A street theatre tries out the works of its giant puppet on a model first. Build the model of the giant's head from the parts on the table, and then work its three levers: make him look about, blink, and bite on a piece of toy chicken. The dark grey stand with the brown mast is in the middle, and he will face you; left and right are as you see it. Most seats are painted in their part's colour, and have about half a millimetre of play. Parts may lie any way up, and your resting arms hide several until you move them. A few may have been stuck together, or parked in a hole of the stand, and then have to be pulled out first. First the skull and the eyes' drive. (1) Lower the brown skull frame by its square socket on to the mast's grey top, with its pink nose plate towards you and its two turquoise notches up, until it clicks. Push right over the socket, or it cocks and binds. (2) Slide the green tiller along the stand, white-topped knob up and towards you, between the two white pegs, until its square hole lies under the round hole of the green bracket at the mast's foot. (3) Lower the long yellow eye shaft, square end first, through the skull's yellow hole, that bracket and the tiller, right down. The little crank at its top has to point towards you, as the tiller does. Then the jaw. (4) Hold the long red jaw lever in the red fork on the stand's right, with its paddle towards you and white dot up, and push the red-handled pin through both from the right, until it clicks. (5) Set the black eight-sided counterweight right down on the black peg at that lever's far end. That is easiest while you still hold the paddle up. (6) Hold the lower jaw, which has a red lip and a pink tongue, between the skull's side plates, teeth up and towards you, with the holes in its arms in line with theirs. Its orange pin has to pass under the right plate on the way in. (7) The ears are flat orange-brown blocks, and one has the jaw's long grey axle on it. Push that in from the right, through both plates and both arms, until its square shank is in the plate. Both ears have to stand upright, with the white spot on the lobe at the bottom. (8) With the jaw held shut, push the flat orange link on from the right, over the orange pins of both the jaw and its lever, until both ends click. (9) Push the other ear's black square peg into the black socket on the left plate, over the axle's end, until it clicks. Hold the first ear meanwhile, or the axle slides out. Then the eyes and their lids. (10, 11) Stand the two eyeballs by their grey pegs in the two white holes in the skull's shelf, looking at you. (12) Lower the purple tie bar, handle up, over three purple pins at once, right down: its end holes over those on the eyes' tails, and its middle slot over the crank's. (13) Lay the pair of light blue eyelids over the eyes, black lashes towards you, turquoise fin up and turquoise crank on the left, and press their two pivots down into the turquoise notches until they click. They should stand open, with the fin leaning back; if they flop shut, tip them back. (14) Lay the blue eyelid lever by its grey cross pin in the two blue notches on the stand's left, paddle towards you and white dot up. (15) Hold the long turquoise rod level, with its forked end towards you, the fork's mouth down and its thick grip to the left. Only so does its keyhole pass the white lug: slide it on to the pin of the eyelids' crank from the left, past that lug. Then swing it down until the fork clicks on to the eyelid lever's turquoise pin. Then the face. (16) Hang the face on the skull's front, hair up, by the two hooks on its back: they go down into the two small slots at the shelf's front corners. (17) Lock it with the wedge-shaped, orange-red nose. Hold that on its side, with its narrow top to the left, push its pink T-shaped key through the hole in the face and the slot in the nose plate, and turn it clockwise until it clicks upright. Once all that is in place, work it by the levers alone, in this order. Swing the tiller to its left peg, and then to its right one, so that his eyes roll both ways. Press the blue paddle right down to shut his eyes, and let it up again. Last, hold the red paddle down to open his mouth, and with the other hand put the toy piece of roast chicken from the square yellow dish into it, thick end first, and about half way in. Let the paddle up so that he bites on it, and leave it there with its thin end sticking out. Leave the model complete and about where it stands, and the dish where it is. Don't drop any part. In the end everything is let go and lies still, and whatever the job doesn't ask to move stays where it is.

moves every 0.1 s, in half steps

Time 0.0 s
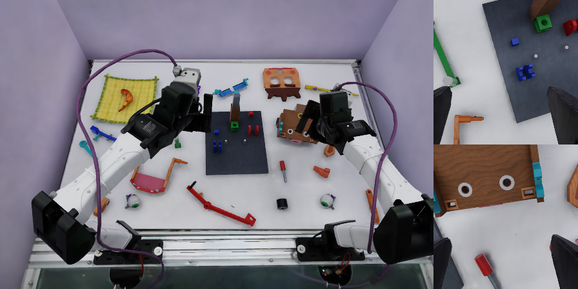C561 R575704379513574566593515465082 L482679377526557578596490475082

R494486506496486501500 L492496507496506501500
R490472512494474502500 L484490514492514503500
R495432538499464504500 L457466541494514502500
R503388569510458505500 L431434569498510501500
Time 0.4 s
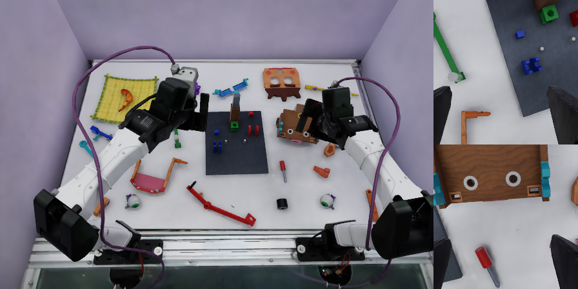C561 R574701380505577564595516473082 L477680380527562574596490474082

R515356584521454505500 L413404584508508497500
R519348582524450502500 L406396581509510497500
R525352570525448499500 L398406566509512497500
R529354562526446495500 L395412557510514499500
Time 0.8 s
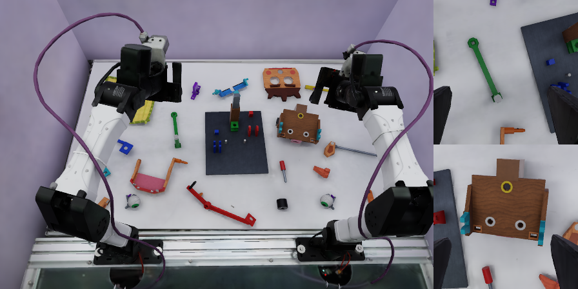C561 R580679394492568573598520492082 L460667394525559577597489477082

R540352553531448491500 L391414546512514498500
R547348549536452489500 L388414538515514499500
R549358536538456486500 L383410529517512500500
R546370526537460485500 L377410523520508501500
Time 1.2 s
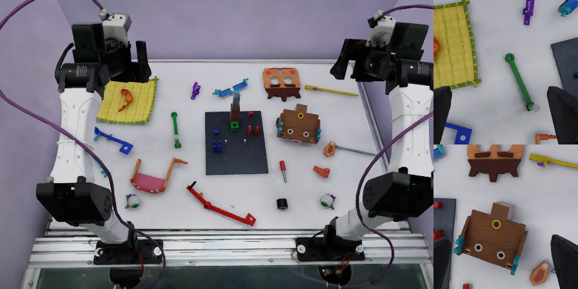C561 R590657403482555581598515512082 L439656402524555580597490478082

R533400514529468485500 L385416511520506503500
R522422507523474487500 L395424504518506504500
R507454502514480493500 L427440497517508505500
R497472499509486497500 L449450495514508503500
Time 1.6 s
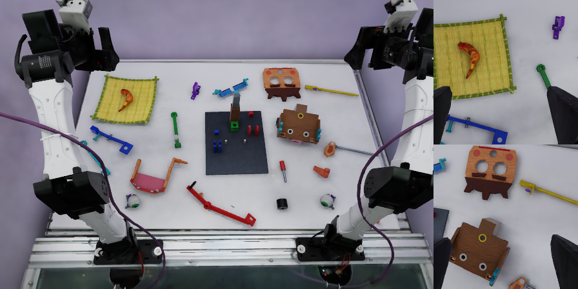C561 R594647405476548584597508522082 L420648404521549585598492480082

R496482499506490498500 L478466493510510503500
R496482501506492498500 L496470495508510504500
R499482503508494497500 L502472499508508504500
R499478503508494497500 L504476499507506502500
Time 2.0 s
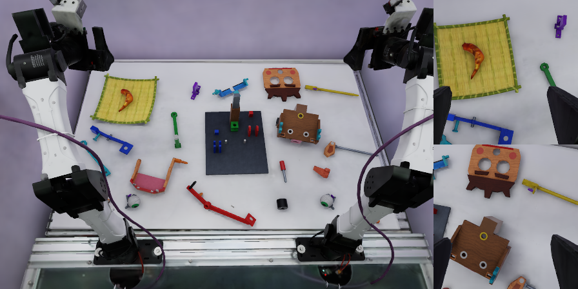C561 R594648405474549583596508525082 L418647403523549584597493478082

R501480502508496499500 L502476499507504502500
R501482502506498500500 L502476499507504502500
R501492502 L500478500507504502500
R501494502 L500486500504502501500
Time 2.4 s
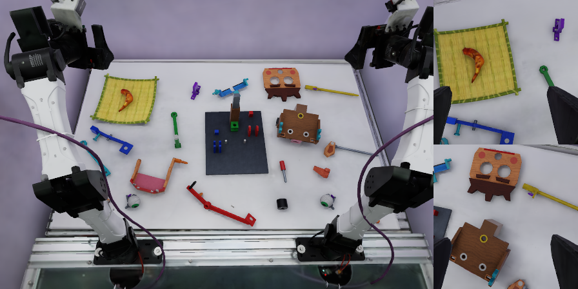C561 R594646405473547584596508527082 L419644403524547585597494476082

R501496502 L498496501
hold
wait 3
R489510481494500494500 L513508478494500506500
R474520458487500488500 L528518458488500513500
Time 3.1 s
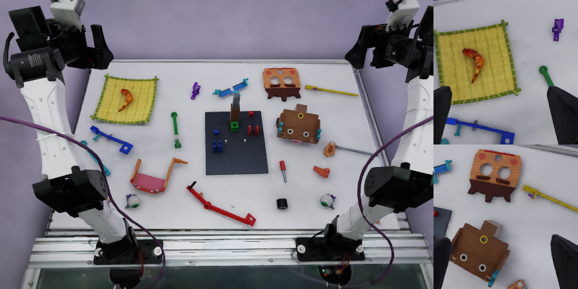C561 R594645405473547584596507527082 L419645403524547585597494476082

R444526420482494479500 L559524421482506521500
R417532381477490472500 L587526386480510528500
R406534345475484466500 L599532354478516533500
R417534328478482461500 L587536341477518538500
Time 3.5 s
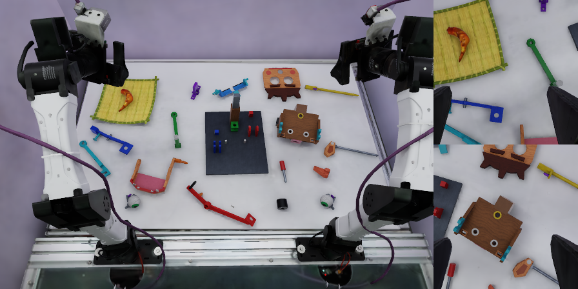C561 R580648391472555579594498535082 L432646388525555579595503468082

R445546322476484458500 L562548335476518540500
R462564324473484454500 L543566336473518544500
R483576328472482453500 L526578336474518546500
R494578328474480452500 L513578336476522547500
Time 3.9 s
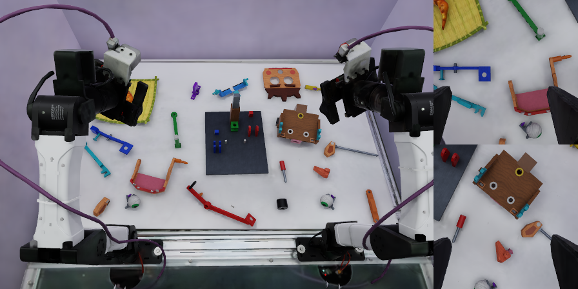C561 R570652366472564571587485548082 L443651363525565571588516454082

R511576341479478454500 L497574348480522545500
R521572352482478455500 L485570363483520542500
R530564387485484463500 L478564397486514537500
R529556415487488469500 L476558426487510530500
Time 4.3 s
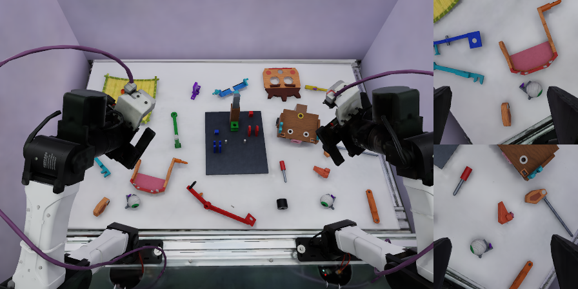C561 R570657347474570566577474558082 L444656344524571566578526443082

R525544453487496477500 L478542461489504523500
R521536471487500481500 L481534483491500516500
R516530486488502485500 L488528496492498513500
R515528488489502487500 L490526497493498511500
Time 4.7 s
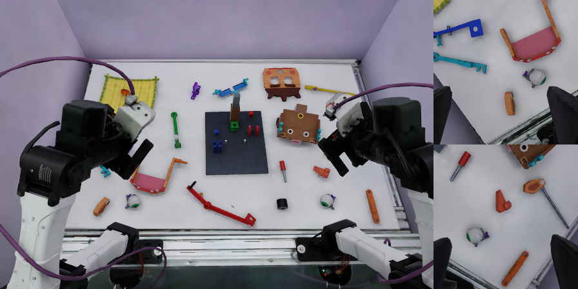C561 R571659341476571566574470560082 L442658339522572565575531441082

R513526489490502489500 L493524498493498509500
R514526491488502491500 L493524498492498507500
R509524490491502493500 L493520498494498506500
R506516494494502494500 L495512498
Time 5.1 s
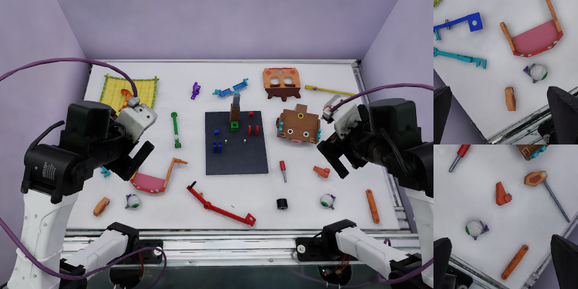C561 R573662340479575563573469561082 L441661339519575563575531441082

R503508497 L497506499
hold
hold
hold
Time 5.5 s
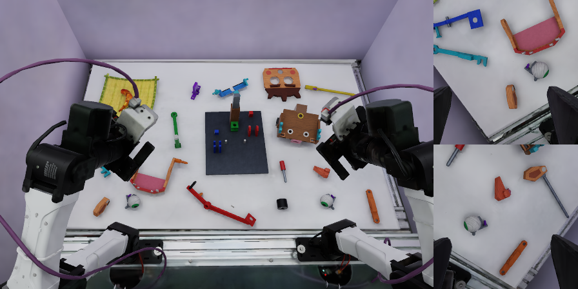C561 R573663340480576562572469561082 L441662339518575563574532441082

hold
hold
hold
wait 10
R503500497495520515500 L497502497495480487500
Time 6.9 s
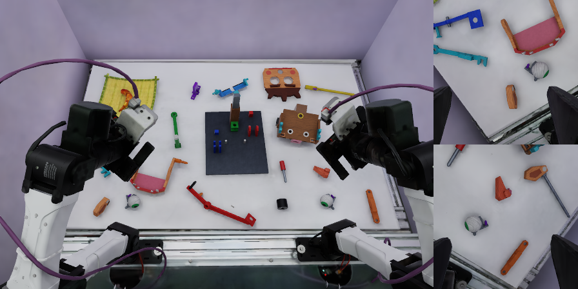C561 R573663340480576562573469561082 L441661339518575563574532441082

R506504492488540526500 L493504492489460474500
R516504492484566540500 L482504492486432460500
R524500491483582547500 L474502492482414451500
R530496494483594553500 L471498496484402444500
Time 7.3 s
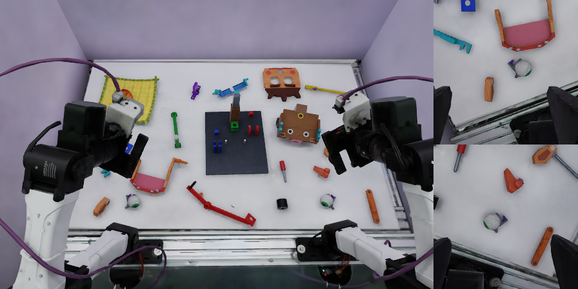C561 R577664340488577562592485536082 L438663338511577563592517464082

R529492492486598556500 L471492497487396439500
R525492493487600560500 L475484501492394437500
R524490491490600561500 L475476501497394437500
R525486493494598560500 L473474501500398441500
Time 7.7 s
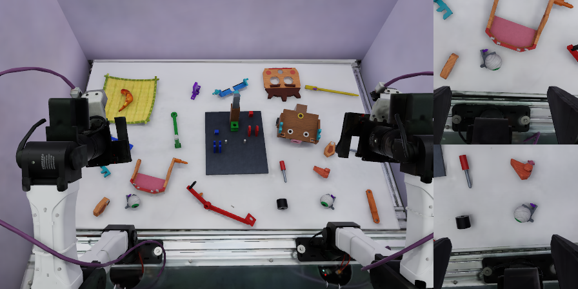C561 R582663341500579562599511486082 L432663338499579561599491513082

R526486495497596556500 L472472504502400442500
R525486498499586551500 L472472504504408447500
R525486498500580547500 L474472505507414453500
R518486496500562536500 L480476503506432464500
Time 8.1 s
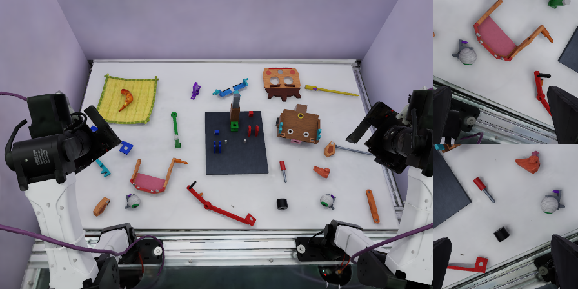C561 R588661342510580560578531446082 L427662339490580559579470554082

R511488496501546527500 L486478503507448472500
R500492494502526518500 L492480501506468481500
R497496492500514511500 L496480501506480487500
R495496491500506506500 L501482502506488492500
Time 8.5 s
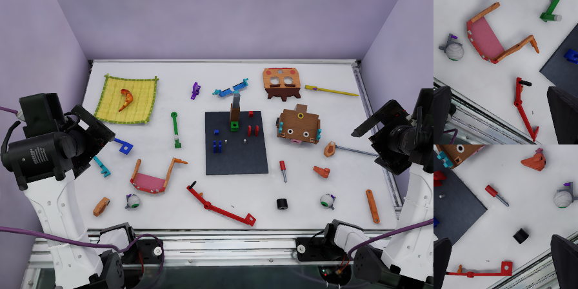C561 R589660342512580558566537435082 L426661339488581557567464565082

R495498491 L503484501505494496500
R495496491 L500484500505494496500
R497496491 L500484500506496498500
R497496492 L500486500
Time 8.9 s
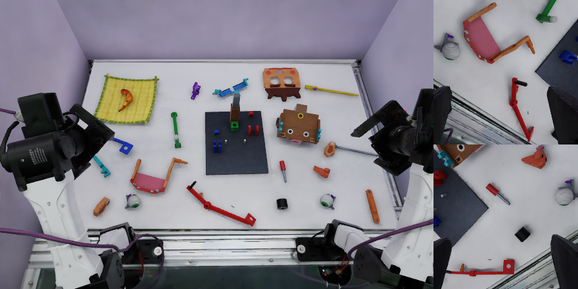C561 R589660342511581558565538434082 L426660339488580558565462566082

R498496494 L500492500
hold
hold
hold
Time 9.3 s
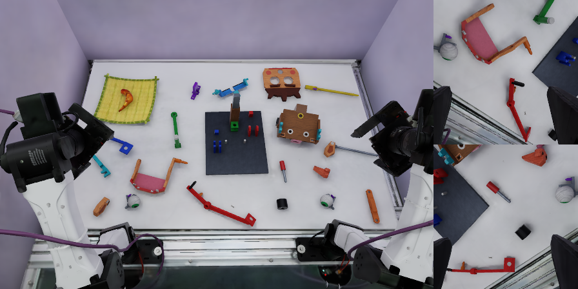C561 R588660341511581558565538434082 L426659339488580559564461566082

hold
hold
R521504524503508478460
R540506547505516454460
R499514579515500435460
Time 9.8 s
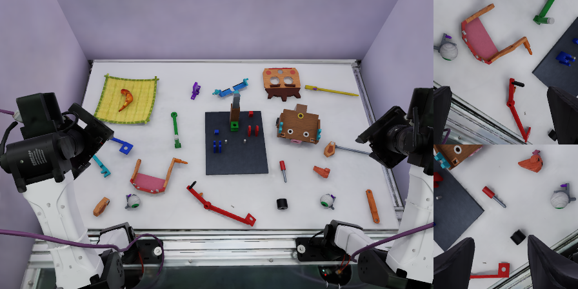C561 R588660343517579559570533436042 L426659339488580559564461566082

R455524605524488425482
R399518609540476433486
R366502606557474446495
R362504601563480463500
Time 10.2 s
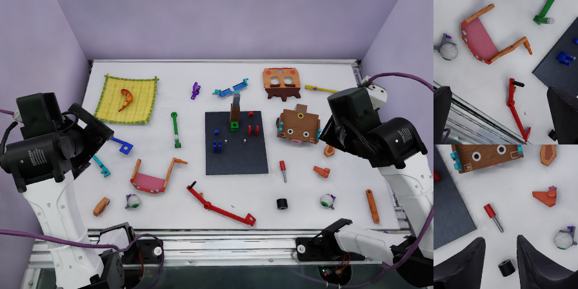C561 R568666355519566573592514463026 L426659339488580559564461566082

R361516599560486478500
R388536604554498489500
R405554613547502494500
R422576615541504496500
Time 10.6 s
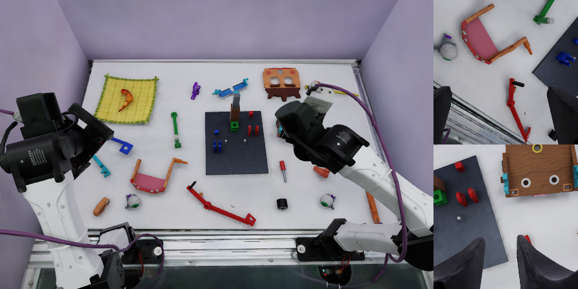C561 R549676368516550585596512474026 L426659339488580559564461566082

R434584611539502497500
R453596600537500495500
R470604589536500493500
R498610566532502489500
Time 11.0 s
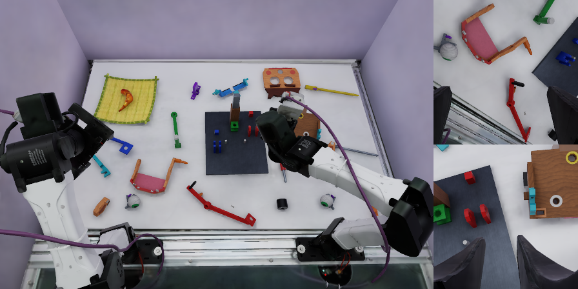C561 R542697380516542589597509478026 L426659339488580559564461566082

R513608548529502487500
R525586529526504489500
R530564519524504491500
R533540509523504494500
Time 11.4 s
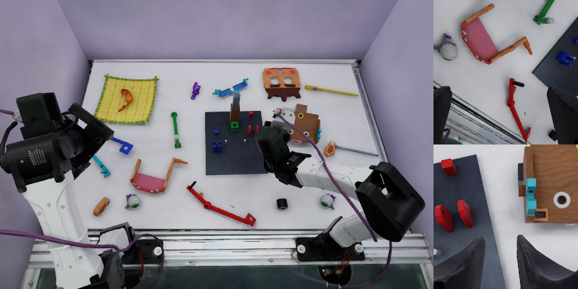C561 R544714383517536592598503481026 L426659339488580559564461566082

R535532502521506494500
R537532495516506492500
R539534490512506492500
R535522490510506492500
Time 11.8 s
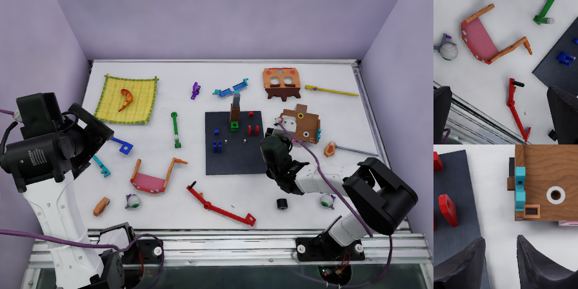C561 R548721383517532593598501482026 L426659339488580559564461566082

R527510492509506495500
R518498496508506497500
R518500496505506496500
R519504493502508495500
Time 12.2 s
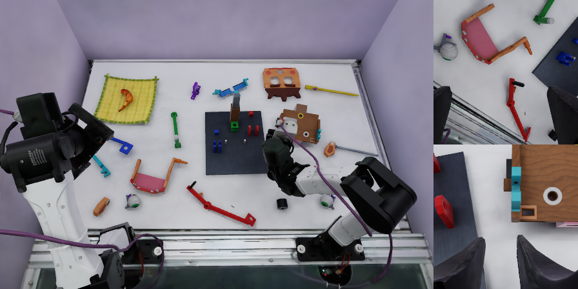C561 R548720383517530594598502482026 L426659339488580559564461566082

R521506493502508495500
R519506493502506495500
R514506493
R508504497
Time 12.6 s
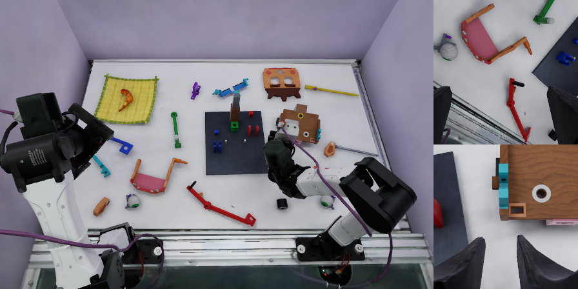C561 R551721382520528594598500479026 L426659339488580559564461566082

hold
hold
hold
hold
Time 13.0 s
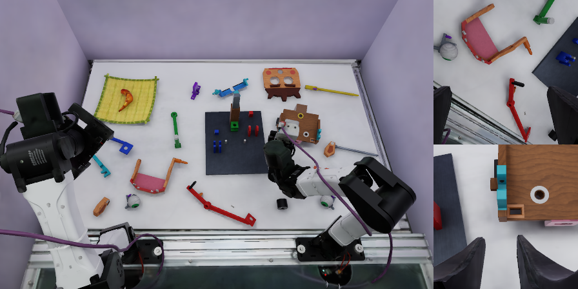C561 R551721382520528594598500479026 L426659339488580559564461566082

R502504516
R503506531499498503500
R501504532
R492498537502494506500
R482488538505492507500
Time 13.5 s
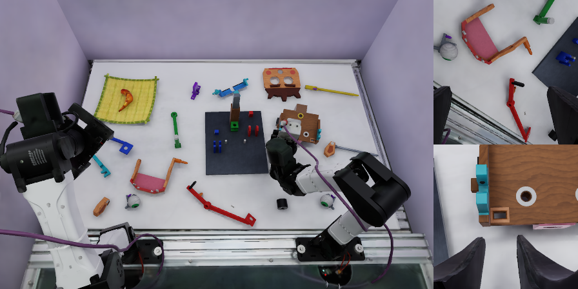C561 R555725384524530592597497476026 L426659339488580559564461566082

R480486539505492509500
R480484539505492509500
R477482538507492508500
R477482538507492508500
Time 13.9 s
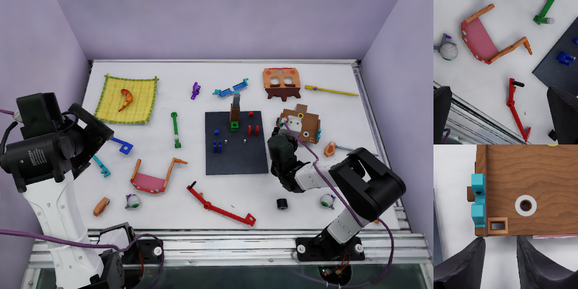C561 R556726387524530592597497476026 L426659339488580559564461566082

R477484536506492506500
R479482537507494508500
R481480536507494508500
R480478533507494508500
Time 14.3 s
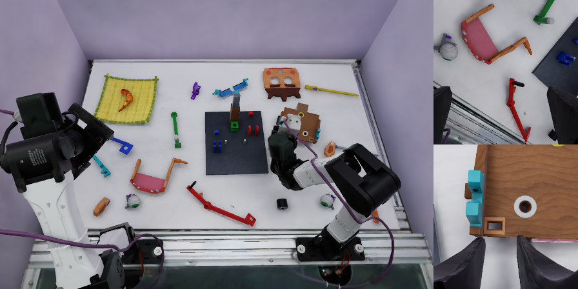C561 R556727389524530592597497476026 L426659339488580559564461566082

R480478526507494508500
R478478523505494507500
R478478521505494507500
R478478521505494507500
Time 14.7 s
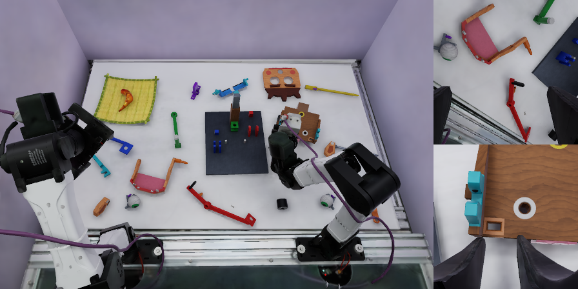C561 R556727391524529593597498476026 L426659339488580559564461566082

R479480518505494507500
R482484515504494505500
R488492508
R495498504
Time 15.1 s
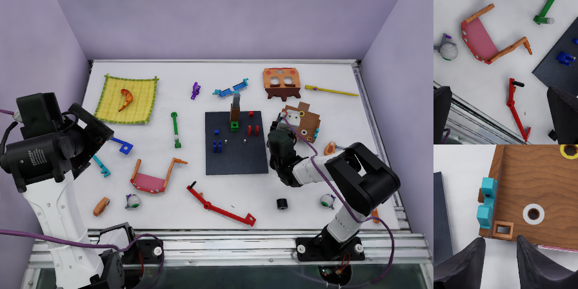C561 R554725393521528594598500478026 L426659339488580559564461566082

hold
hold
R500500500500502500474
R500500500500502500474
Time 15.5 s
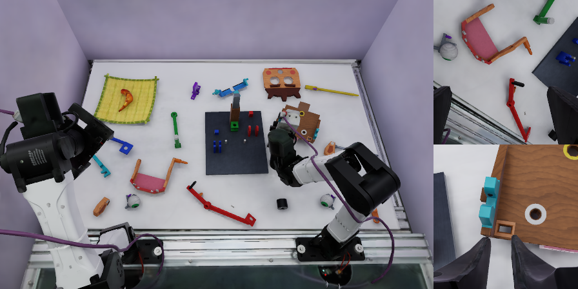C561 R553724393520528594598501479008 L426659339488580559564461566082

R502500499500502500483
hold
R503504497
R503504497
R503504497
R503504497
R503502497
R503502497
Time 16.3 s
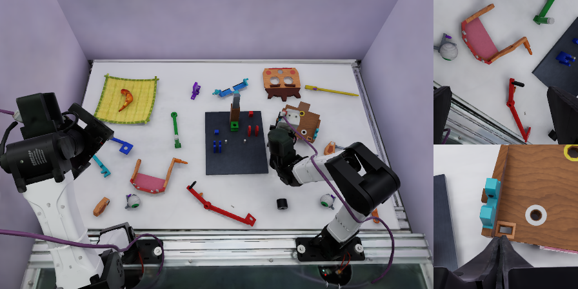C561 R553724393520528594598501478000 L426659339488580559564461566082

R501502497
R501502497
hold
hold
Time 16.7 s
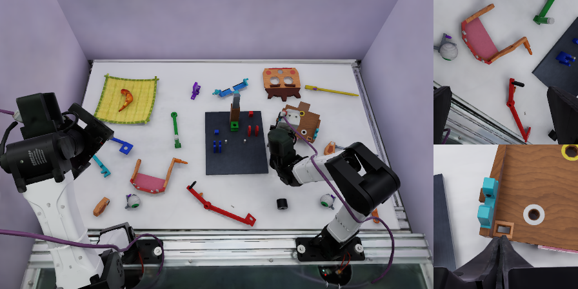C561 R554724393521528594598500478000 L426659339488580559564461566082

hold
R499502498500500500526
R499500498500500500526
R500500500500500500523
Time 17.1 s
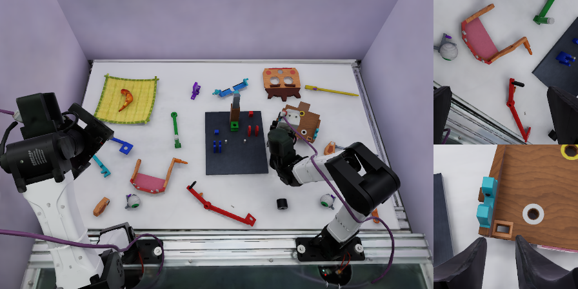C561 R554724393521528593598500478024 L426659339488580559564461566082

hold
hold
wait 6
R502500482497502499500
R502500465497506497500
